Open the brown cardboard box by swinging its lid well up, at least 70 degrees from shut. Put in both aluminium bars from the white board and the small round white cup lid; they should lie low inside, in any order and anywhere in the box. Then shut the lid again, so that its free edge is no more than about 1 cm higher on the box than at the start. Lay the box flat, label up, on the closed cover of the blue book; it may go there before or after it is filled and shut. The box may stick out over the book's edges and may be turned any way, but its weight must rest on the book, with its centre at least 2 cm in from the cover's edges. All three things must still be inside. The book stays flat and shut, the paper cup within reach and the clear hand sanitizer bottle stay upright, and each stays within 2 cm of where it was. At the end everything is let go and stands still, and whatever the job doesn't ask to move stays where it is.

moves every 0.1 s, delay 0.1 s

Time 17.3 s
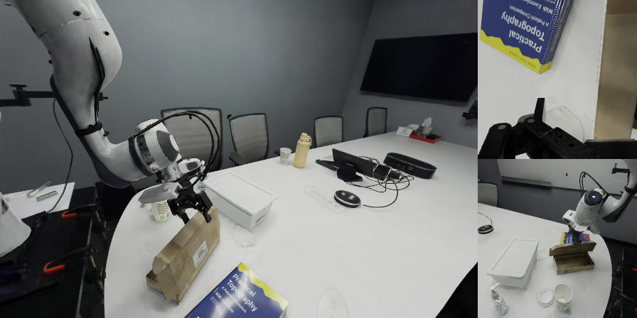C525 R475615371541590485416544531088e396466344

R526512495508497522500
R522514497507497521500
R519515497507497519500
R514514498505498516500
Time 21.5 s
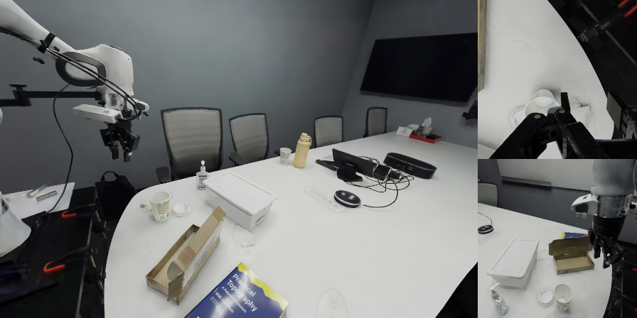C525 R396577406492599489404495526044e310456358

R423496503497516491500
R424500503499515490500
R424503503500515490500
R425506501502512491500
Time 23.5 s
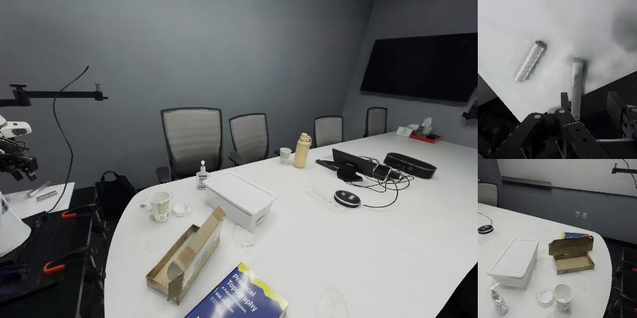C525 R304605409501599517400502494044e295479299

R503495511504502500500
R503496509503501500500
R502498505
R501499503
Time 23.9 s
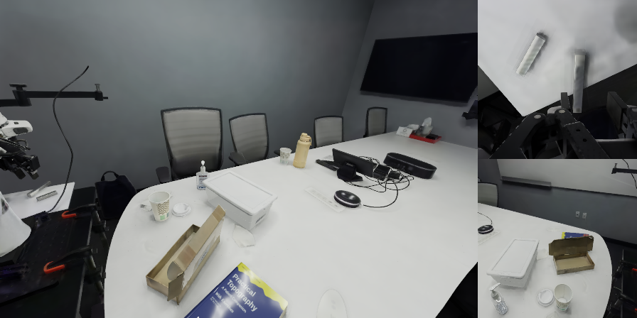C525 R305605411501598519400502495044e295478301

hold
hold
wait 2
R500511502
R500523504
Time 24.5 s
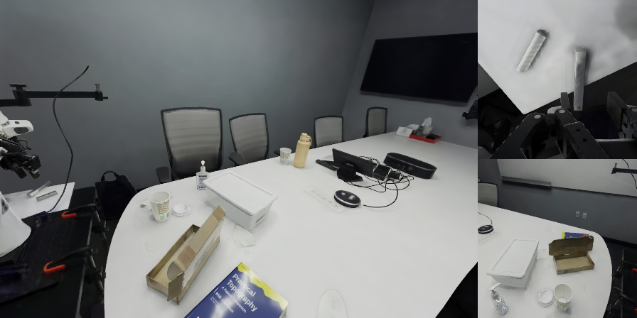C525 R305605412501598520400502495044e294478302

R501533506500501499500
R502538508
R502532509e468519528
R502525510e474519521
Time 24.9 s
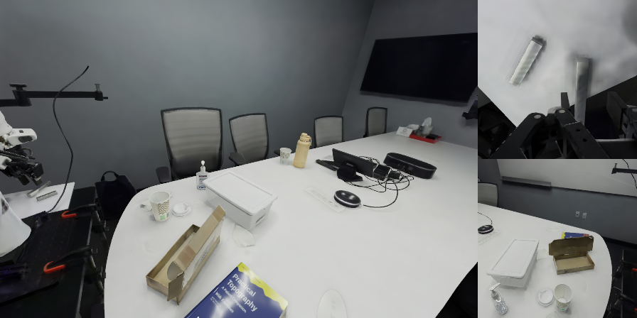C525 R304613412500598519400501496044e288481308

R503517510
R502514508
R503509506
R503506505
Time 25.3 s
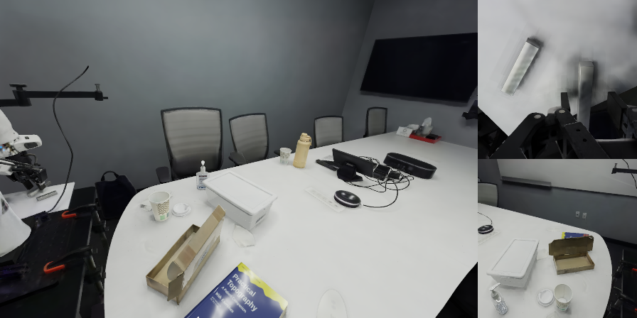C525 R304619413499598519400500497044e282483314

R504503504
R503502504
R504501504501500498460
R504501504501500498460
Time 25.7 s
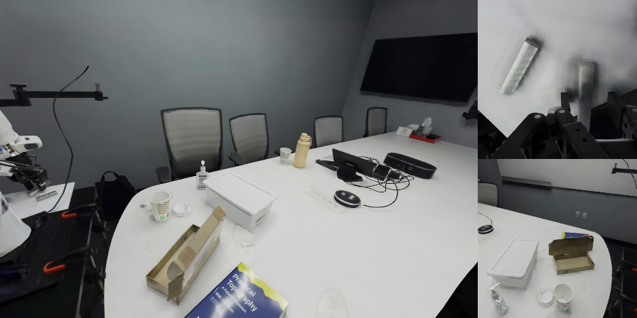C525 R304619414500598519400500497042e281484314

R503501503501500498460
R502502502500500499470
R501502501500500499480
R500501500499500500488
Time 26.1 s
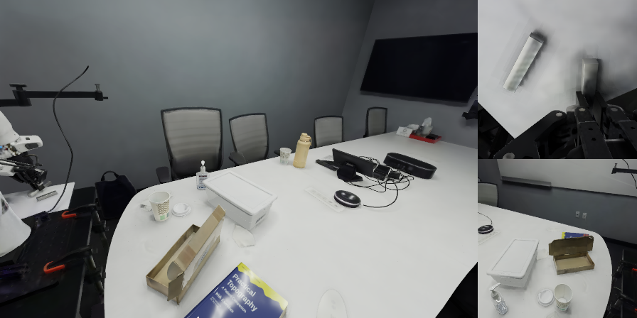C525 R305620415501598520400502496013e281486313

R499501498499501500488
R499501498499501501488
R499501497
R499501497
R499501497
R499501497
R499490495
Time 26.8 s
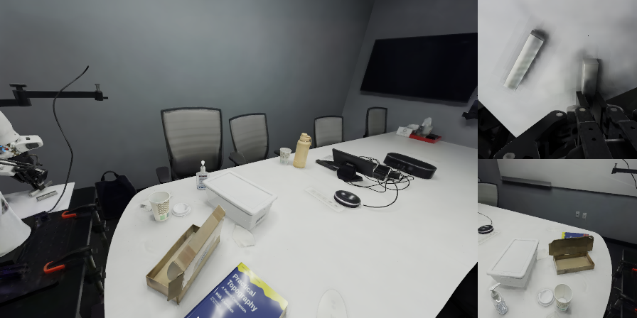C525 R305620415502598520400503496012e281486313

R499478493
R505459491497503500490
R511443487495506500490
R527434485491508501490e566442482
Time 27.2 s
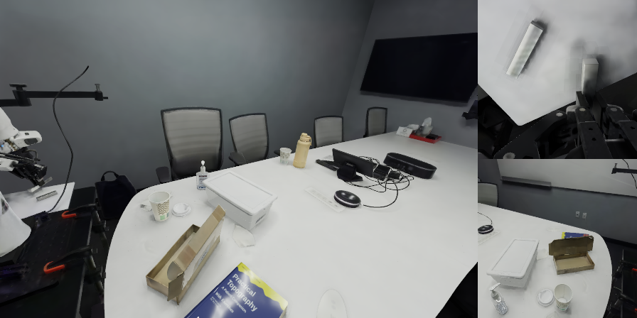C525 R305613417503598521400504498012e284484311

R542433483487510502490e558455481
R559440485484511502490
R569446490483512501490
R577452496485512500490
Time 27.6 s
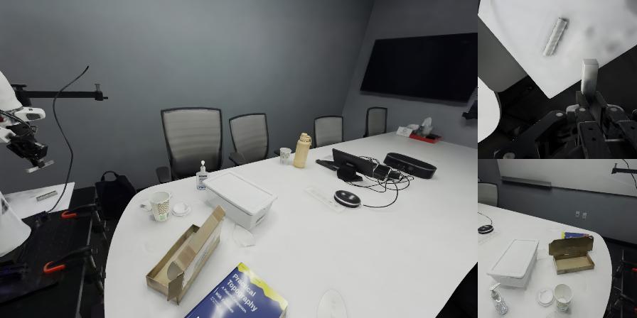C525 R315592416503599510400502507012e296474306

R581455500486512500490
R584460503488511500490e492482549
R585463504489510501490e500474559
R586472501492510503490
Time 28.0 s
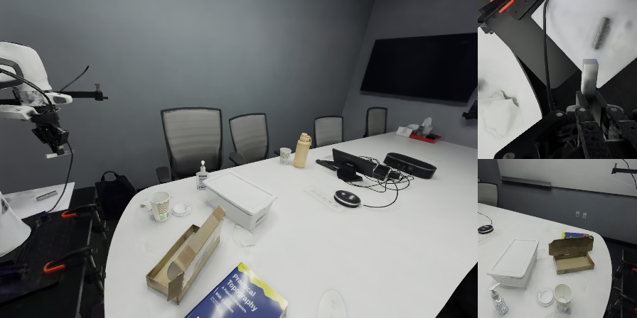C525 R339578417504600498402505521012e294471314

R585481498494511506490
R585496492498512509490
R585507487502512510490
R583521482508513511490e559456550
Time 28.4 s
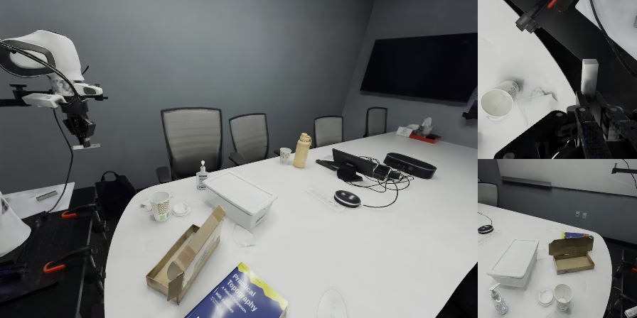C525 R365571417502600496407503536012e295465329

R581532479512513511490e574454543
R576545473513513511490
R572556468513512511490
R567564468513512510490
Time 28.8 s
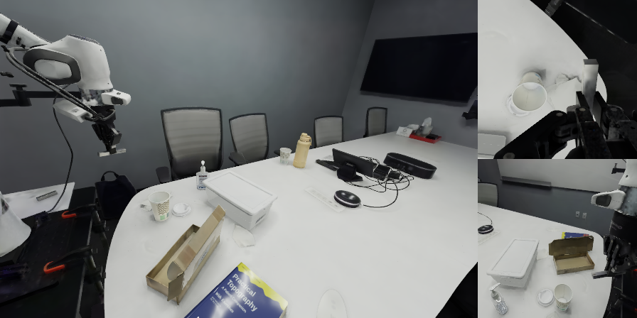C525 R390575412495599509414491550012e309456342

R563568469512511510490
R561572470510511507490
R561573473507510506490
R563573476504509503490
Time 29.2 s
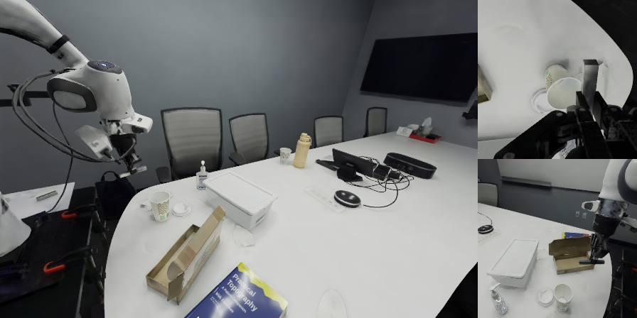C525 R411589402492597523422480560012e337448349

R565574478501508500490
R566576479497507497490
R565577478494506495490
R564579478491505493490
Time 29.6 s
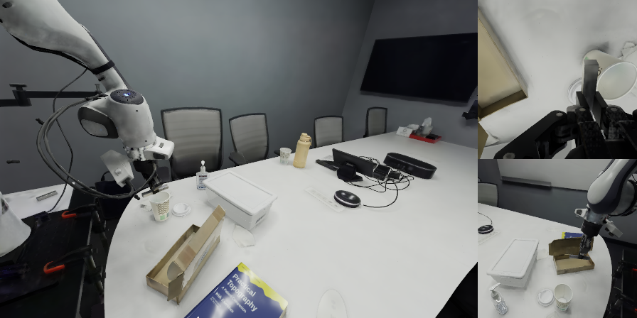C525 R432604395499597526429481568012e367452352

R563579478489506492490
R561580480486507490490
R559581482485507488490
R549577486485506488490
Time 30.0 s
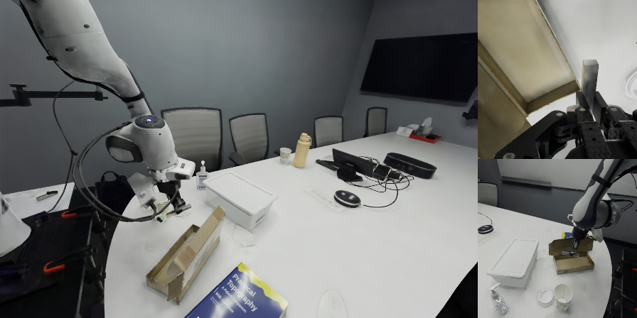C525 R454619389510598517435494576012e390463357

R541573487485506489490
R526562488488504492490
R515552488490503494490
R505538488493501497490
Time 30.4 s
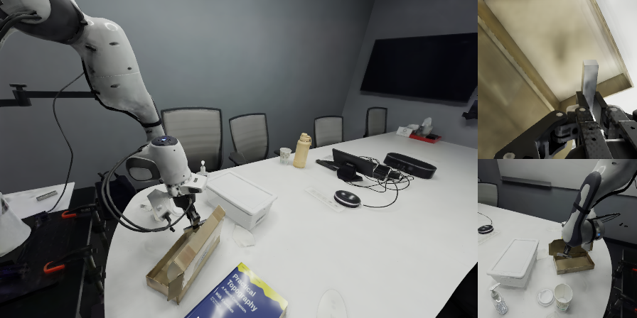C525 R467634388521598506441507581012e402477368

R499527486494500498490
R496519486495499499490
R493515487495499499490
R491515487495499500490
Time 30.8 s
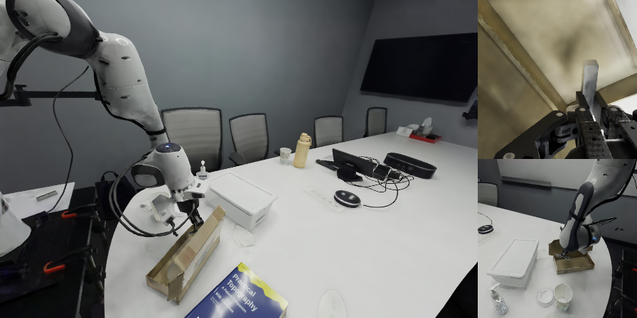C525 R470639388523597505443510582012e405483372

R489516488495498500490
R489515489495498500490
R490512492497499500490
R493506495
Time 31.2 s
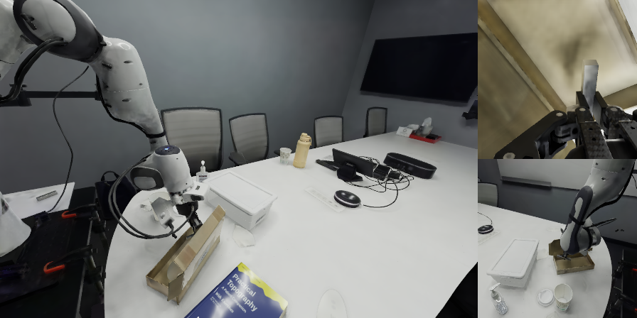C525 R468642386523597501442513581012e405485374

R497500497
R499496499
R500495500
R500495501
